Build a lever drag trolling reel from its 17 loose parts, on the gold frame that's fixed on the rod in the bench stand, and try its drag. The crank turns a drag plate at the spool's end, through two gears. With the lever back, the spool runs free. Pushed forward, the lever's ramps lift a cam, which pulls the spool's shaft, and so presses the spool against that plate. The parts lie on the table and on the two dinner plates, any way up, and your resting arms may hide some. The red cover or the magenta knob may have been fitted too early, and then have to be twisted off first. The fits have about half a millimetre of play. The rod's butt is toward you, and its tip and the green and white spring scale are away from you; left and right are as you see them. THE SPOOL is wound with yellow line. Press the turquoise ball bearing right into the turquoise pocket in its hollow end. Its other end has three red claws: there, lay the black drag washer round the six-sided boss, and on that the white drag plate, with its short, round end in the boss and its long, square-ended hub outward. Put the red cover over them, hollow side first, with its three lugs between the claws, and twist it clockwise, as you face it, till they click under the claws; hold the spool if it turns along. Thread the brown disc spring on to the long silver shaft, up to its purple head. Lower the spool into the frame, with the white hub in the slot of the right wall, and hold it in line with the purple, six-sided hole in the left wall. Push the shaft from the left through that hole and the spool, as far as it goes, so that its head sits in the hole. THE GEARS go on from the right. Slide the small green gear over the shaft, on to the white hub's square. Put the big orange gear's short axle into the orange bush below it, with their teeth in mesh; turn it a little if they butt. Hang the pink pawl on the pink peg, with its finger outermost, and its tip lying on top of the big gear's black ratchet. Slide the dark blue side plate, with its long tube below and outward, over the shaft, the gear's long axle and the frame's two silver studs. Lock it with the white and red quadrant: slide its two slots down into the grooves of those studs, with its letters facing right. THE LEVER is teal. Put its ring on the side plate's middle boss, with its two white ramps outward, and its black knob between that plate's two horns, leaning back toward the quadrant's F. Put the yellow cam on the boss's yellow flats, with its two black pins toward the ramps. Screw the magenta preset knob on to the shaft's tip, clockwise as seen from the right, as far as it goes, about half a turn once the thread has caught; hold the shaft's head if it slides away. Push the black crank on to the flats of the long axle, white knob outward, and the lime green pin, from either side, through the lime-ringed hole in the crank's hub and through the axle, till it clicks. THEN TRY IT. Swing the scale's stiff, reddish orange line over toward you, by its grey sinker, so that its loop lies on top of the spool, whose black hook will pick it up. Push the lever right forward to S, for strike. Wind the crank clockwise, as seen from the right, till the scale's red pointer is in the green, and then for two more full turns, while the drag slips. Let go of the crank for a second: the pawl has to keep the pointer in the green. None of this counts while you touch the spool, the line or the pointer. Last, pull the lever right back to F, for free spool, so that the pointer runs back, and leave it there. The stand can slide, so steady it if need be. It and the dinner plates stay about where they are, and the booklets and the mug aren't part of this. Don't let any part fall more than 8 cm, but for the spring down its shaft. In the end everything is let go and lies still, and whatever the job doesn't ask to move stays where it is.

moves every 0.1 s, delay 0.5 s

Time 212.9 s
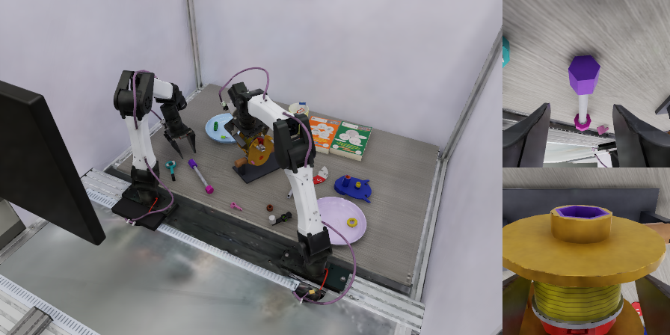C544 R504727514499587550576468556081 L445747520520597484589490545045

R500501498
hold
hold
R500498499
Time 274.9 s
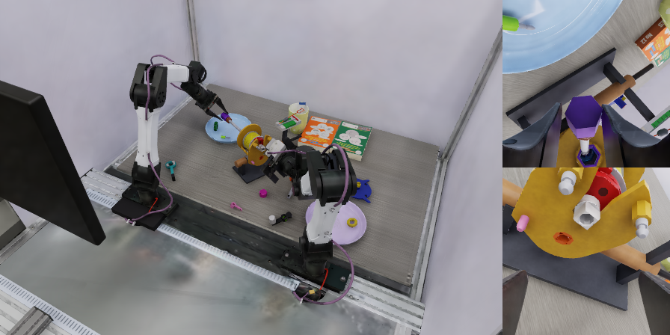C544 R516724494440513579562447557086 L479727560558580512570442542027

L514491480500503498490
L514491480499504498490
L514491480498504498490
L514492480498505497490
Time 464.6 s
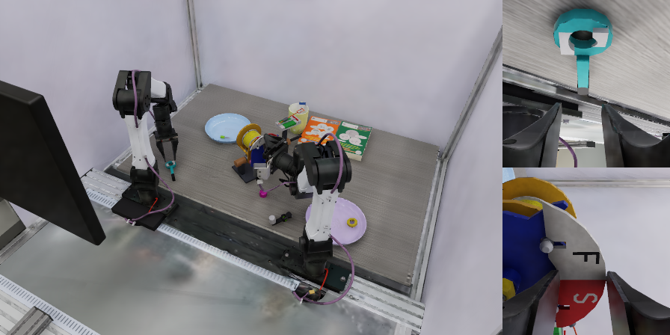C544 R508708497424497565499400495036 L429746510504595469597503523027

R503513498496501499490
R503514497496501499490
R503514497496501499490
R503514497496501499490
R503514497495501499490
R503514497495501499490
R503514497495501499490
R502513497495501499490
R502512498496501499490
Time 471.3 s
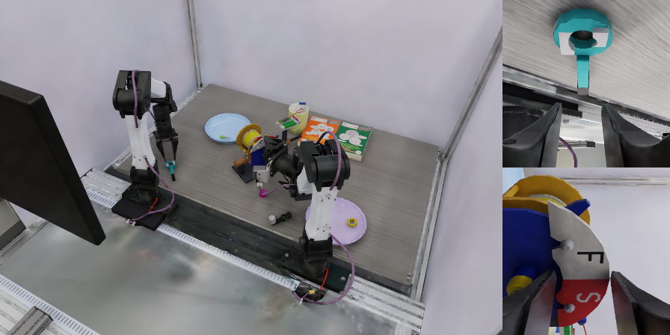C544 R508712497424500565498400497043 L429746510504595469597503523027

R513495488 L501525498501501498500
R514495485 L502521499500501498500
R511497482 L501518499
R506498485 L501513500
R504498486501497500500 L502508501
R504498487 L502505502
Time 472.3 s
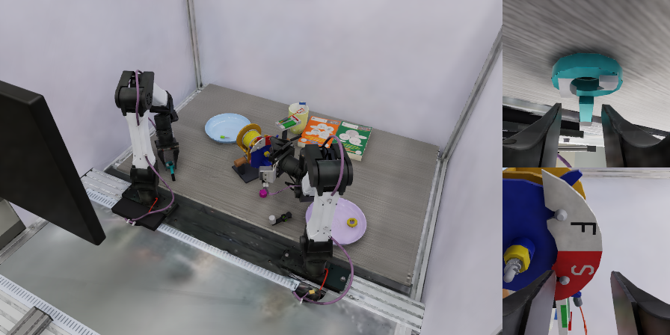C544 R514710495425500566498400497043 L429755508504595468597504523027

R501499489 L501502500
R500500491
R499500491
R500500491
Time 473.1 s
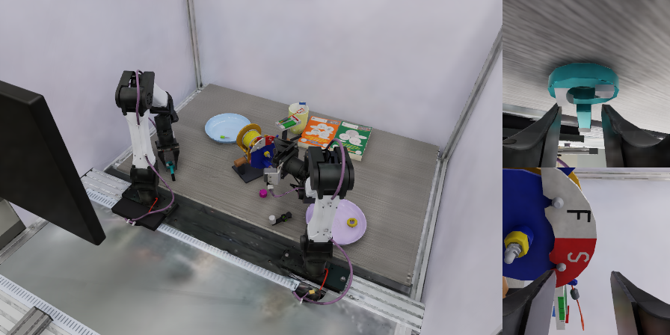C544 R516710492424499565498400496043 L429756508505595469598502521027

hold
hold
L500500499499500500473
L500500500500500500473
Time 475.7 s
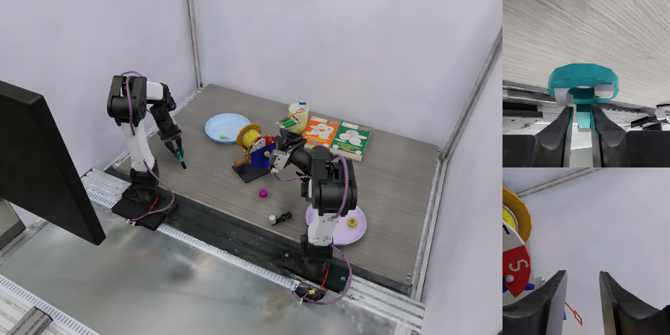C544 R519689488428478566535407507025 L442738511531594484591475532010

R503464511494504530500 L545462517515487476492
R504465511494504530500 L545460518516487475492
R504466510494504530500 L545458519516487475492
R504468510494504530500 L545456519516488474492
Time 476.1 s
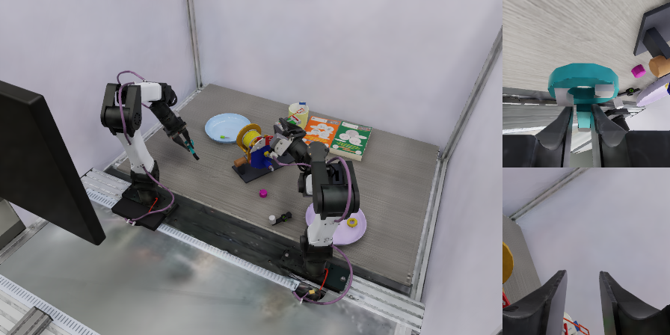C544 R518679490436466568557419513025 L453729513549587498581455538010

R504471510493504530500 L545454519517488474492
R504475511492504530500 L544451520518488473492
R504478511492504530500 L543449519519487472492
R504481511492503530500 L541447521519486472492
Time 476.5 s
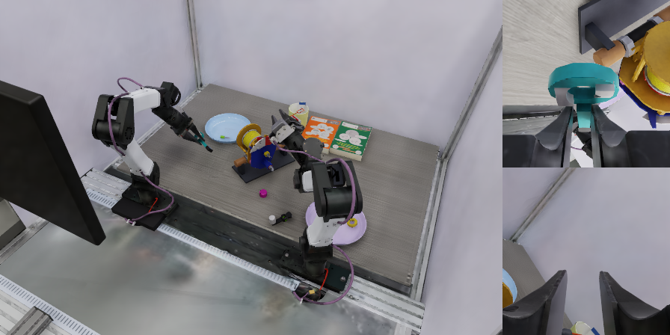C544 R518670492447455572576437517025 L464721515563576515567437539010

R504484511491503530500 L540444522520485472492
R503486512491503530500 L539440523521485471492
R502490512491503529500 L538437522521484470492
R501493512491503529500 L536435520521484469492
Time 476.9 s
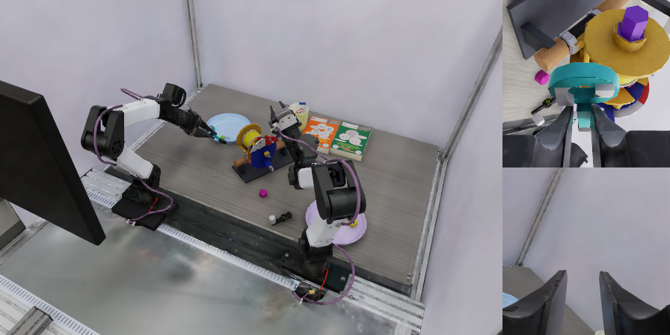C544 R518662493461446575590460518025 L475712516575560528550421536010

R501497513490503528500 L534435519520484468492
R500501514490502528500 L532435517520484467492
R500503514490502528500 L530433516520484467492
R499505514490502528500 L530437513518486468492
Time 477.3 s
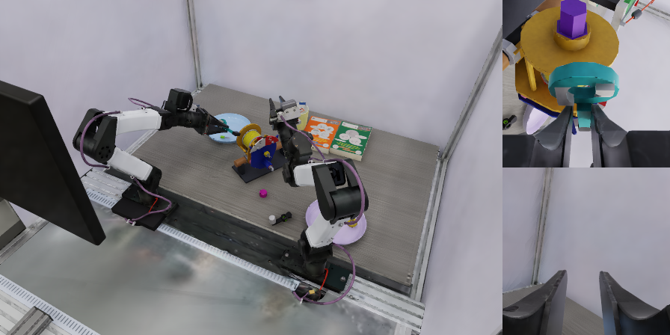C544 R518657494476442578597486519025 L486704517581541541531410529010

R497506513490502527500 L530440510516487469492
R497508513490501527500 L529442508515488470492
R496510512490501527500 L529439507515488469492
R496513513489501527500 L518437507514490472492
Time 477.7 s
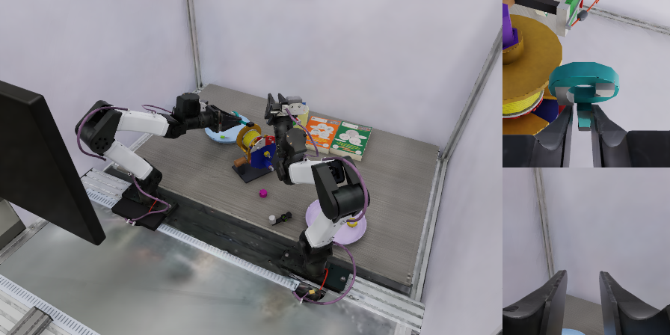C544 R519656496493442581597513518025 L497696519583521552512403519010

R494515512489501527500 L507434507512491474492
R493517512490501526500 L496436506510493477492
R492520512490501526500 L495443504509495481492
R492523512489500525500 L496450503507497483492
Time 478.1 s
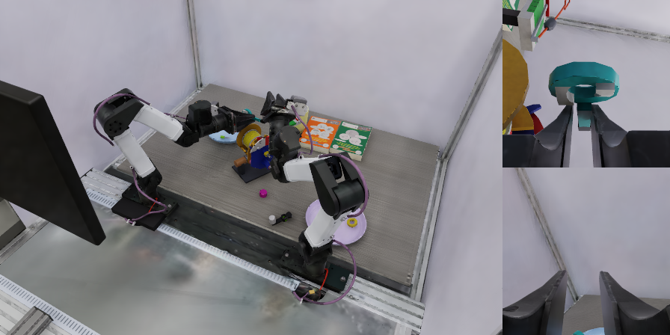C544 R520657498508448585590540516025 L508696519581507558500401512010

R492523512489500526500 L497454501507498485492
R492524511490500526500 L497459500506499486492
R490526511490500526500 L497470499504499490492
R489529511490500524500 L497481498503500493492
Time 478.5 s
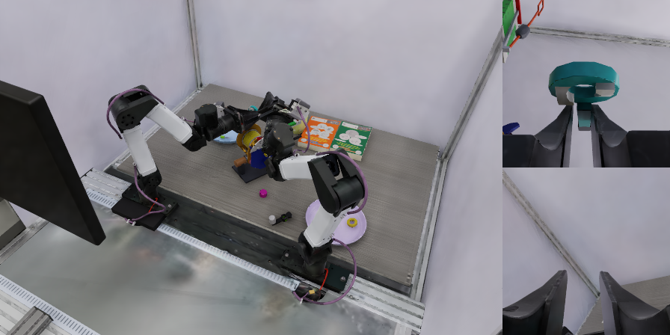C544 R521660500521457588577563512025 L510691520578497562491401506010

R488528510491500521500 L498489498501500496492
R490522508493500515500 L499496498
R490519507494500511500
R491517506494500507500 L501503499
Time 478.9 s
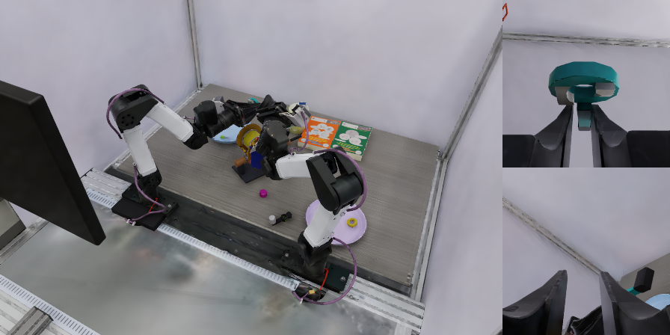C544 R521666501531470590557582508025 L510682521576486564481402501010

R491516506494500506500 L501503499
R490516506494499505500 L501503499
R490516506495499505500 L501503499
R489516506495499504500 L501503499
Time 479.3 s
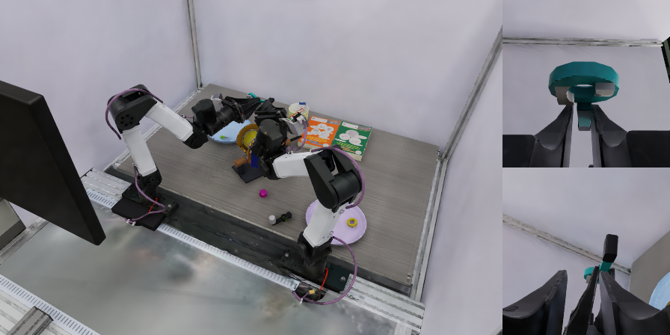C544 R520672503536480591540591504025 L509678521574482564476403500010

R490514505495500503500 L501504500
R490511504495500501500 L501504500
R491508504496500499500 L501504500
R491506504496500498500 L501504500
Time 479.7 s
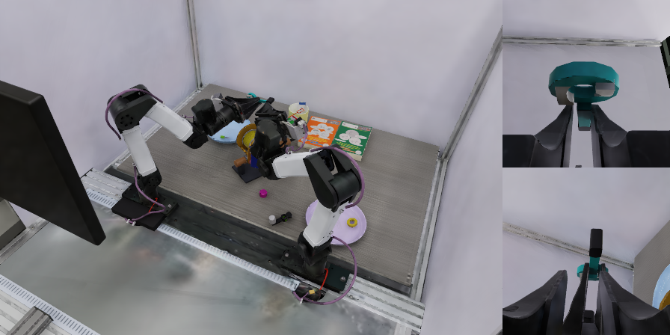C544 R520675503537485592533594502025 L509678521574481564476403500010

R492505504497499498500 L501504500
R492504504497499497500 L501503500
R493504503497499497500 L501502500
R495503502498500498500
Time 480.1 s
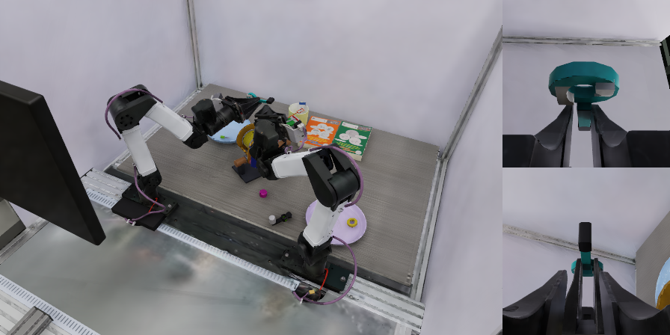C544 R520678504537487592529596501025 L509678521574482564476403500010

R497502501
hold
hold
hold
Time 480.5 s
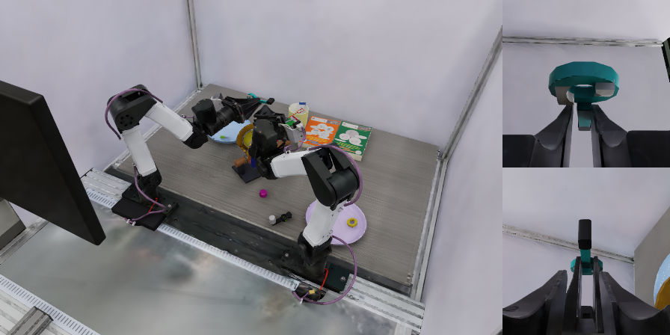C544 R518679504537489592529596500025 L509678521574482564477403500010

hold
hold
hold
hold
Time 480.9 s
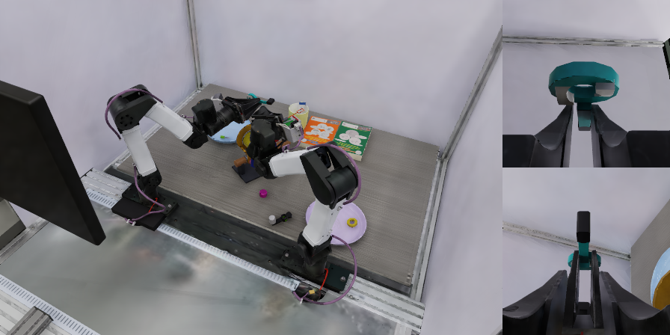C544 R517679505537490593530595499025 L509679521575483564477403500010

hold
hold
hold
hold
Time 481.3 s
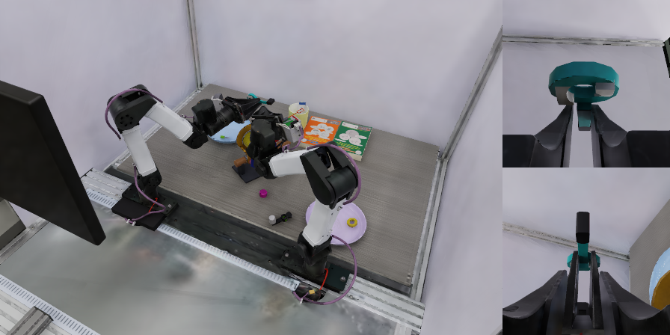C544 R517679505537490592531595499025 L509679521575483564477403500010

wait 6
R502499507500499500500
R503499514499498500500
R505499519
R505501521498497500500
R503505519497497500500
R501507515497496500500
R500506513498497500500
R501506512498497500500
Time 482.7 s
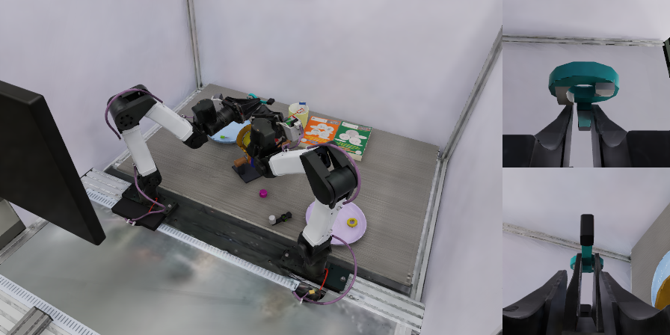C544 R519677507538489592530595500025 L509679521575483564477403500010

R502505512
R503503512498498501500
R502503509
R500505507
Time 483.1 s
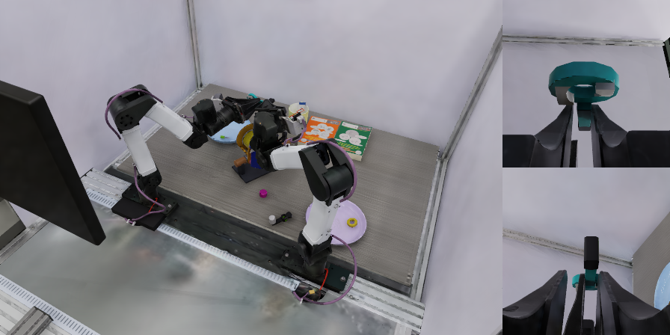C544 R520677511537489592530595499025 L509679521575483564477403500010

R499505505
R499505504
R499505504
R499505503
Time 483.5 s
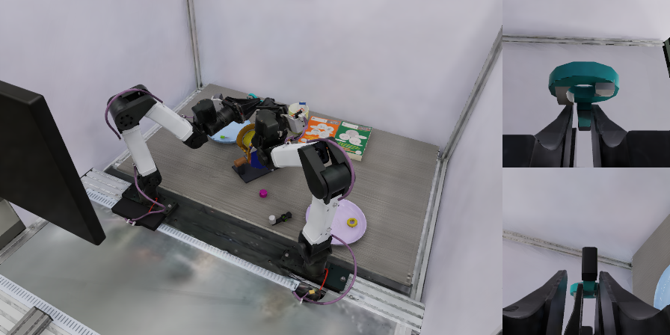C544 R522677514537489592530595499025 L509679521575483564477403500010

R499504503
R500503502
R500502501
hold
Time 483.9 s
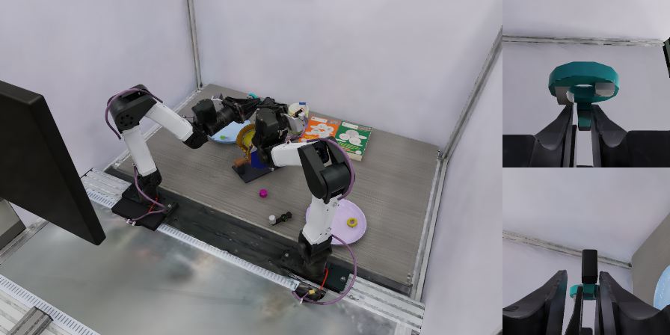C544 R521677514537490592530595498025 L509679521575483564477403501010

hold
hold
hold
R500500500500501500475
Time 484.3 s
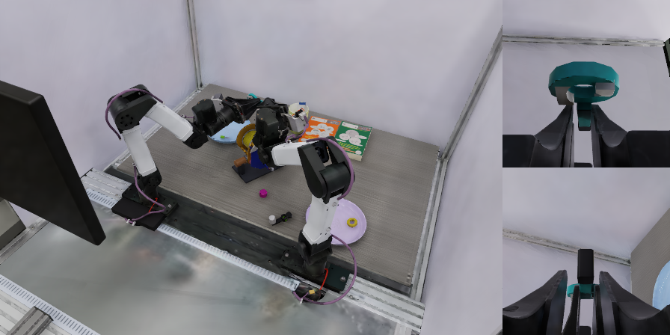C544 R521678515535491593530595498025 L509679521575483564477403501010

R500500500500501500475
R500500500500501500485
R501499500501501500490
R501499500501501500490
R501499500501501500490
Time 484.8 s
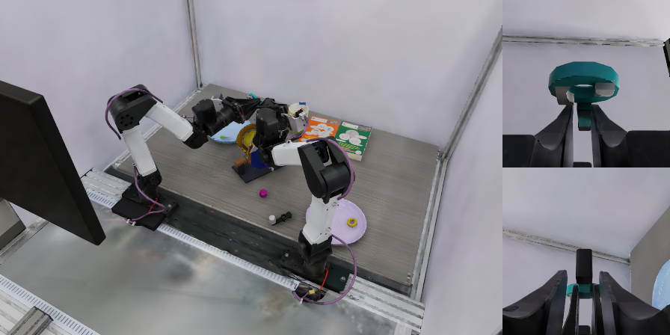C544 R521678515535491593530595498016 L509679521575483564477403501010

hold
hold
hold
hold
hold
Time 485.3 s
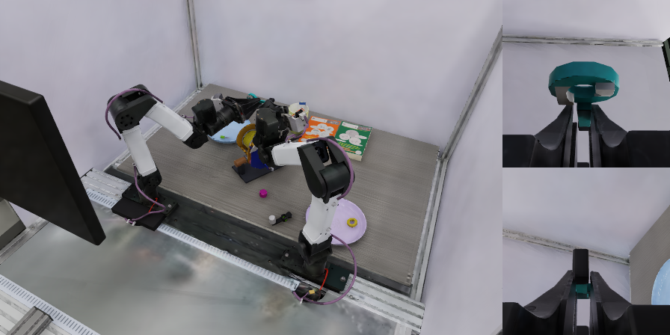C544 R521679515536491593529596497011 L509678521575482564477403500010

hold
hold
hold
hold
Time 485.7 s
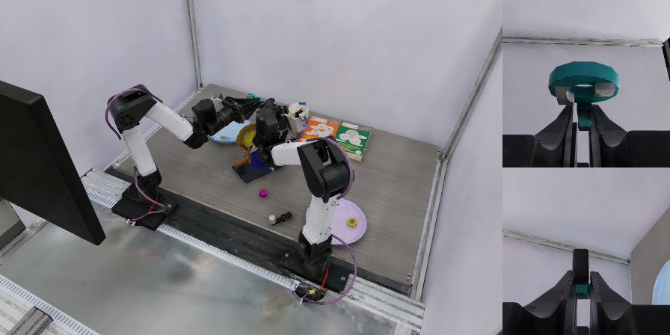C544 R521679515536491593529596498011 L509678521574482564477403500010

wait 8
L500501499500500501520
L500501499500500501520
L500501499500500501518
hold
R498501500 L497498502
R498501500 L497498502
R499502500 L497497502
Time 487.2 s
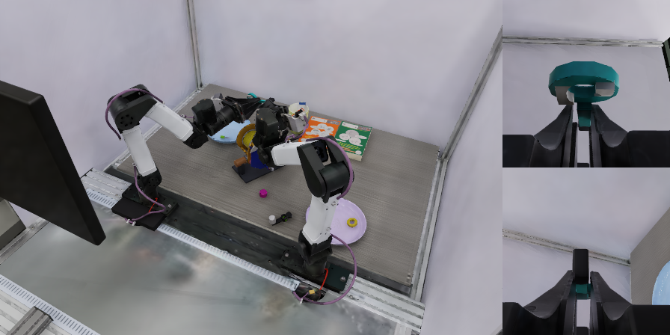C544 R522678515536490593530595498011 L509679521575483564477403501026

L497498502
L498497502
R498501500 L498497501
L498498501
L498498501
L499499501
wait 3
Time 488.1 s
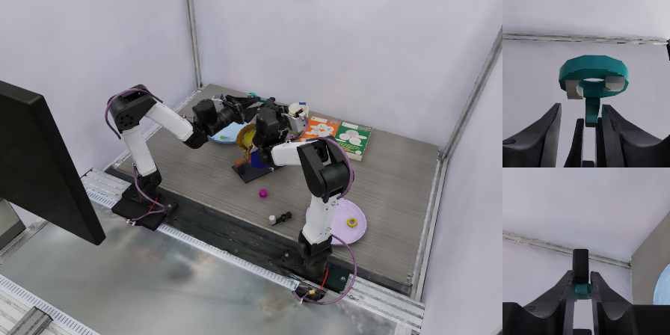C544 R522678515537490592530595498012 L509679521575483564478402501028

hold
hold
L494512493498502504500
L488524485496504509500
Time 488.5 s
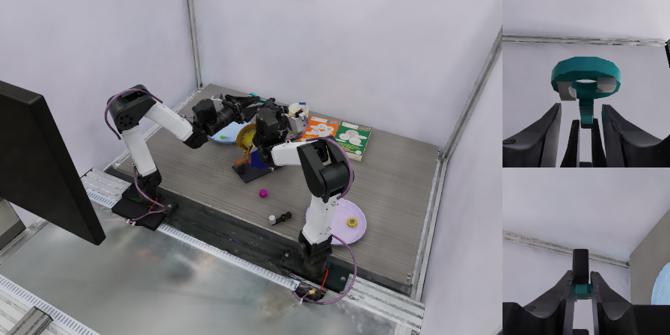C544 R522679515537491593530595497012 L509679521575483564478402500028

L485530482495505511500
L479534487493506517500
L476536494492507521500
L475540501490507525500
L475545507489507527500
R503494491499497493490 L483555507486508530512
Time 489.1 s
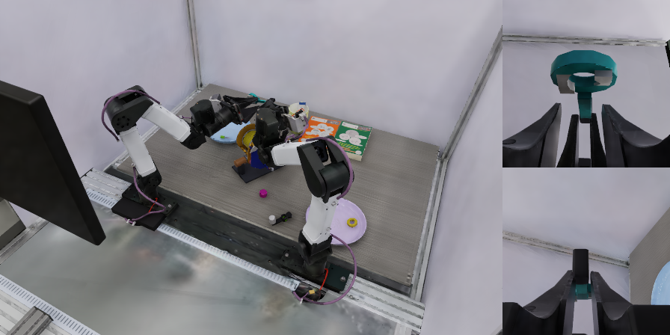C544 R522679515537491593530595497012 L505680519575485564480402501028

R505490482497495485490 L488559506485508531512
R509486472496494479490 L491553504486509529509
R510487466496493475490 L491544502488508526500
R510495467495493473490 L493540503489508523500
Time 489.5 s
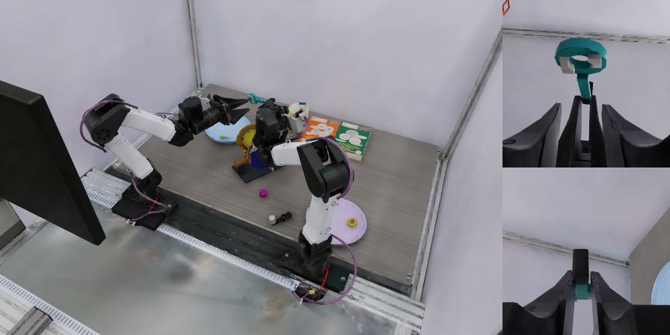C544 R522679515537491593530595497012 L497681519578496563492400504028

R508503470493493471490 L496540503489507522500
R505509473492492469490 L500545503488507522500
R504510475492492469490 L501551502487506523500
R503512477492492469490 L501539499490505517500
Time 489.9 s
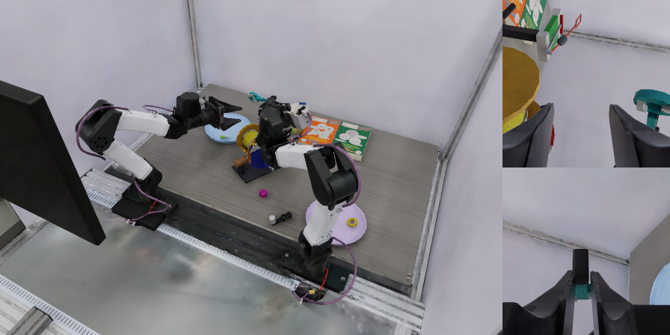C544 R523670508532486594539592501012 L493696524577524559518403515039

R502514478492492469490 L499525498493504511500
R500516480492492469490 L499511498496503505500
R499519481492492469490 L500503500498502502500
R498520483493492469490
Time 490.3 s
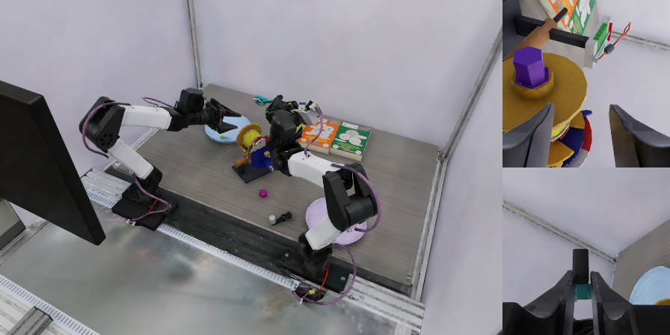C544 R527665498523481596558582502012 L493707525573543553538410522039

R497522484493492470490
R497523485493492470490 L501501501
R496523486493492470490 L501502500
R496524487494493470490 L501503499
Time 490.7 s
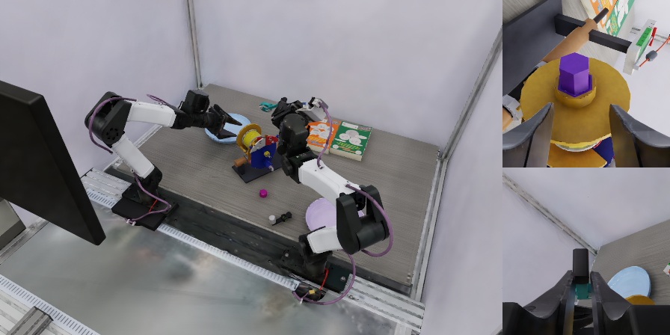C544 R528662490513479597574567505012 L493713525570552549546415524039

R495526489494493470490
R494528491494493470490
R494529493494493471490
R494530494495493471490
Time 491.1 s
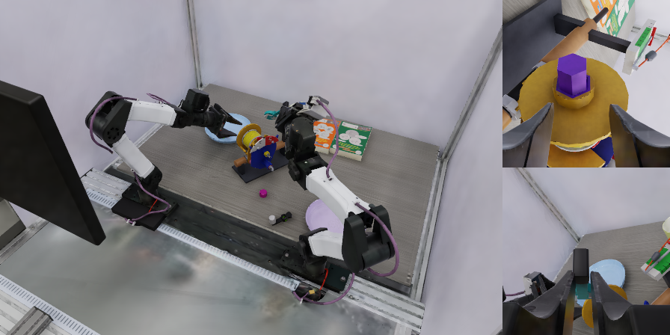C544 R528662483502479598587549509011 L493713525570552548547415525039

R493530495495493471490
R492531496496493471490
R492530497496494472490
R491532498497494472490
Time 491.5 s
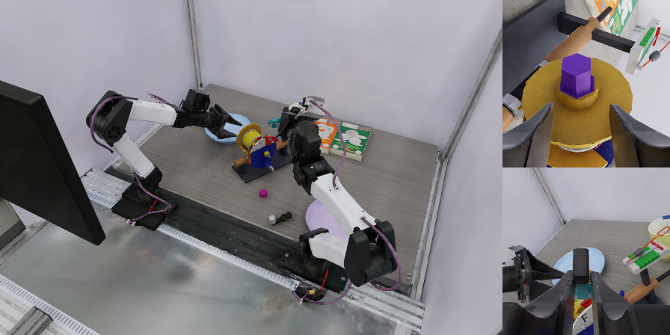C544 R527664479492482598595528513012 L493714525570553548547415525039

R490534500496494472490
R488534500497493472490
R486533501497492473490
R485535502498492473490
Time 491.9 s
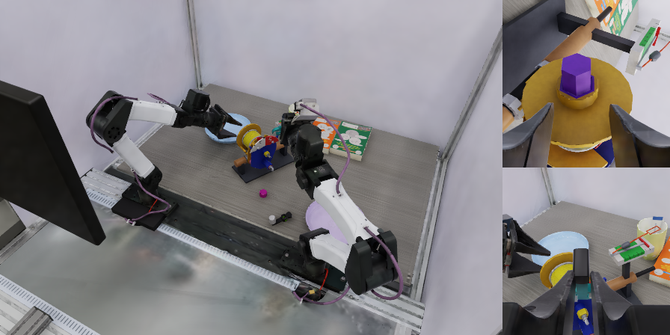C544 R526668476483486597598506518011 L493714525570553548547415525039

R484536503498493473490
R483539505498493473490
R482539507498493473490
R483539509499494474490
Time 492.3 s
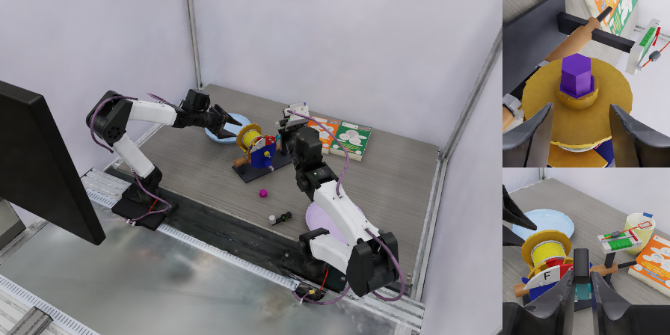C544 R524674475476493597596484523012 L493714525570553548547415525039

R482536510501493474490
R481535512502493476490
R481532514503494478490
R485521511504496485490
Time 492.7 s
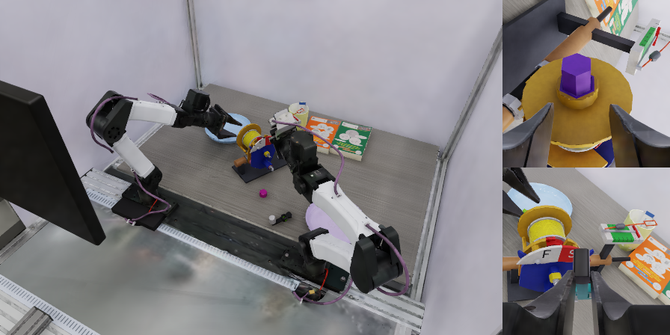C544 R519683475469502595588464530012 L493714525570553548547415525039

R487517511503497488490
R490514511503498491490
R490511512504499493490
R490511510503499494490
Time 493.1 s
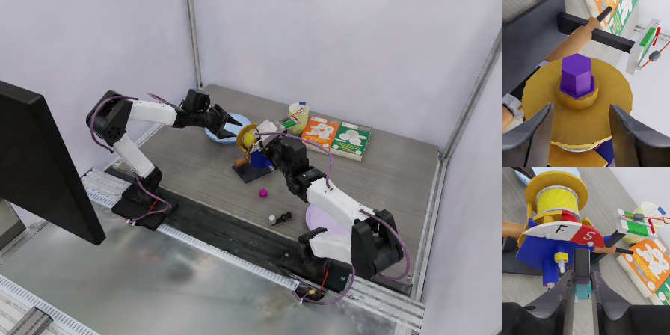C544 R514696478463514592575447538011 L493714525570553548547415525039

R491508509503499496490
R493504509503499497490
R494503509504500497490
R493502510503500498490
